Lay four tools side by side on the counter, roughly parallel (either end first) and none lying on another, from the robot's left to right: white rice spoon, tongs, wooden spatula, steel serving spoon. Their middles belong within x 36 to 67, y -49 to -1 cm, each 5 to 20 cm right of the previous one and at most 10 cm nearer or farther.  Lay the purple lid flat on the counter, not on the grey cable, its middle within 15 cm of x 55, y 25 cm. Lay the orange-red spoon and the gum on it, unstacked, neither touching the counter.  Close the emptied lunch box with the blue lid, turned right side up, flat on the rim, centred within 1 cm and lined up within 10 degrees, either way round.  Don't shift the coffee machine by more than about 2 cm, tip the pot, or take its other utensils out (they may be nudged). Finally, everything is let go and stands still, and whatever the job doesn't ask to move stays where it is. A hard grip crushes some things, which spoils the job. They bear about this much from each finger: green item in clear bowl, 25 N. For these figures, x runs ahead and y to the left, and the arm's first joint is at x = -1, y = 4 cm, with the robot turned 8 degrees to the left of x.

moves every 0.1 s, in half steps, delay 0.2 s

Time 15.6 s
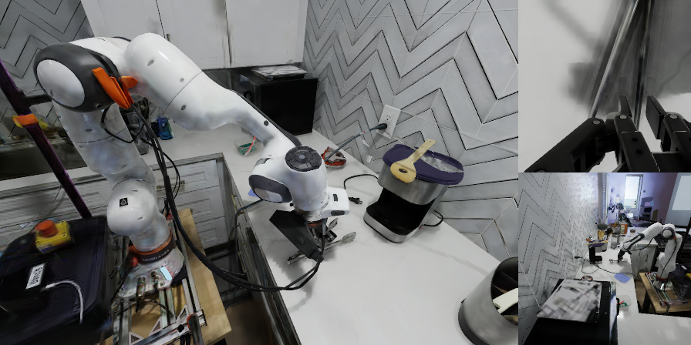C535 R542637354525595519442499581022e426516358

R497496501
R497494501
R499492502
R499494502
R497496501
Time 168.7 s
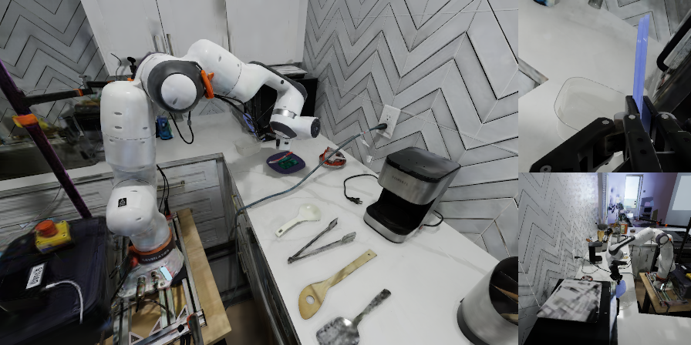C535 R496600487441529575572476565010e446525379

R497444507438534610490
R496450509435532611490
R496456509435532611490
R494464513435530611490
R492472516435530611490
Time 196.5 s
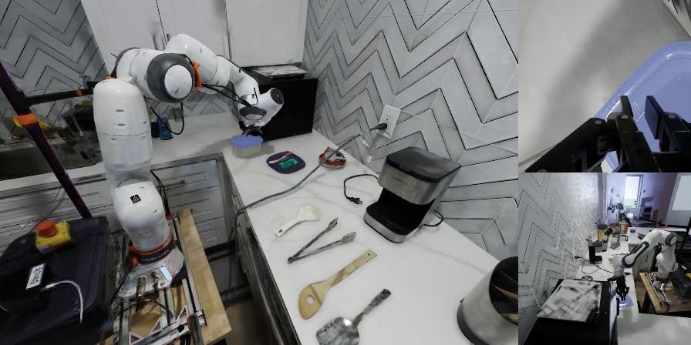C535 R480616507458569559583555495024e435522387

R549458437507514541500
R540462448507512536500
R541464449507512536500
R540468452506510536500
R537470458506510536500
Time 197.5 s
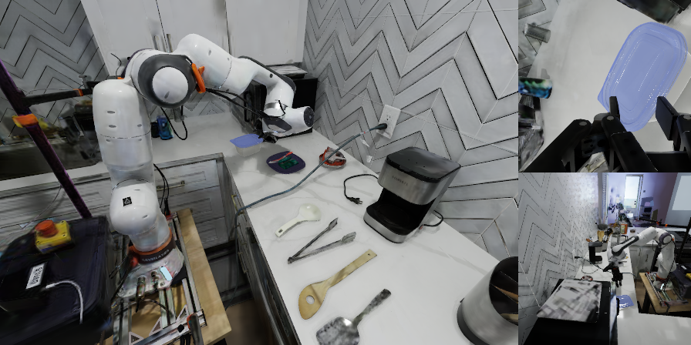C535 R496606486448547571558581489040e441523380

R519478487502502519500
R515478492501502516500
R515478492502500514500
R515478492502500514500
R516478490501502516500
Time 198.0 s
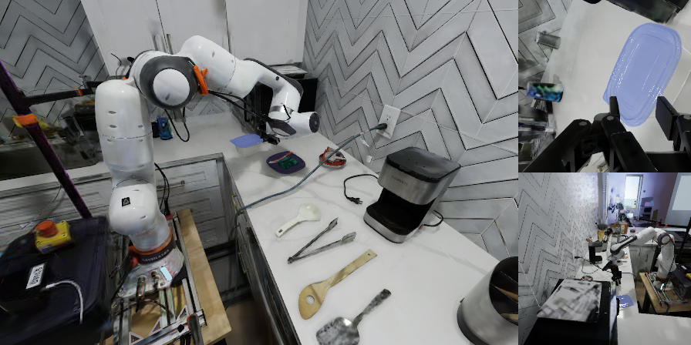C535 R498605484447542573553584489040e442523379

R515480492502502514500
R511482494501500512500
R507482499500498509500
R506482501500498509500
R505482503500498509500
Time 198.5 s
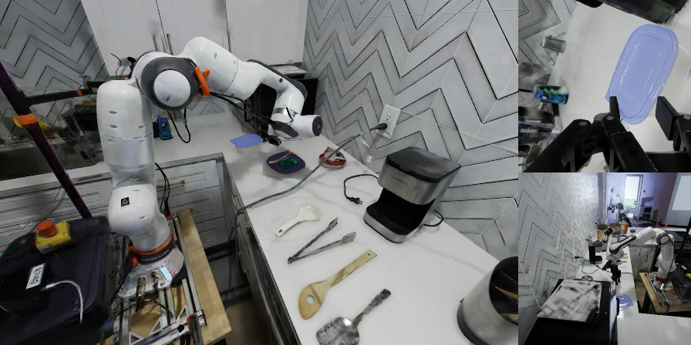C535 R500605482446540574549586489040e444524379

R504484502500498509500
R506488501499500506500
R504494500
R502496501
hold
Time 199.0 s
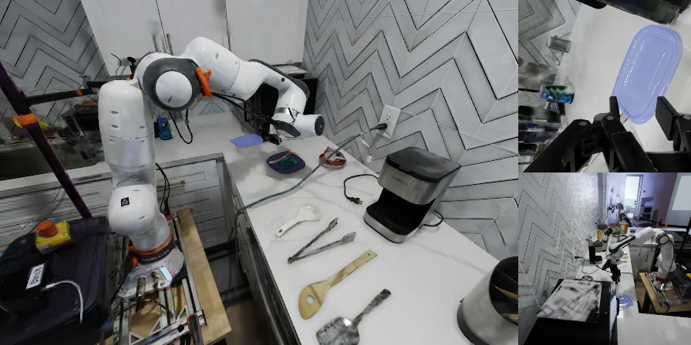C535 R501603482445538574546588490040e444524379

R497500503
hold
hold
hold
hold
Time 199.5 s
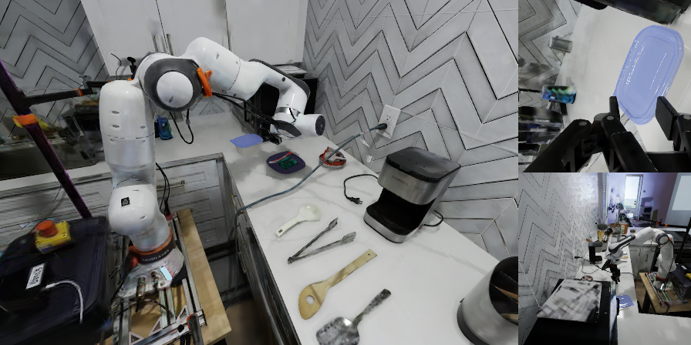C535 R501602482444538574546588490040e445524380

hold
hold
hold
hold
hold
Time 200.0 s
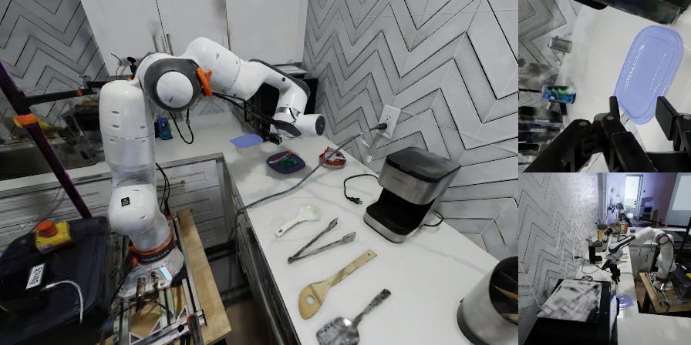C535 R501602482444538574546588490040e445524380

hold
hold
hold
hold
hold
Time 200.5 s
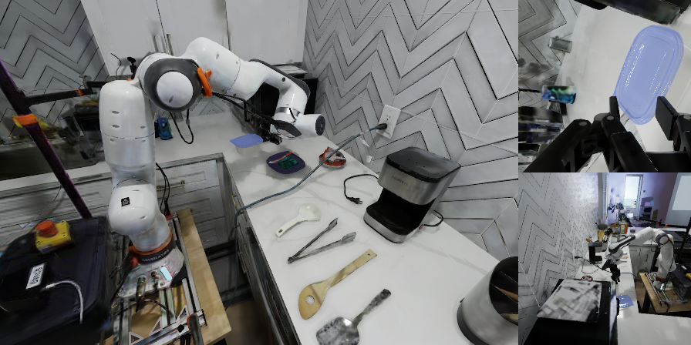C535 R501602482444538574546588490040e445524380

hold
hold
hold
hold
hold
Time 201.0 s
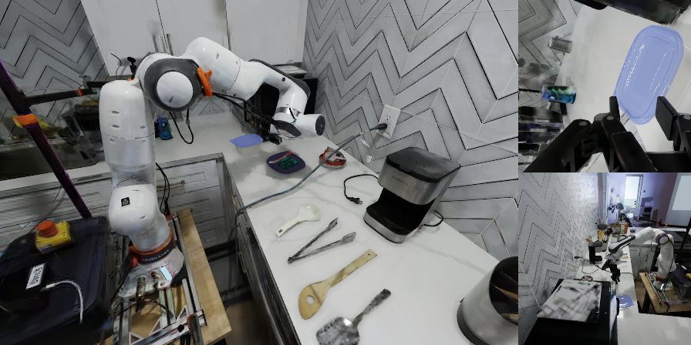C535 R501602482444538574546588490040e445524380

done
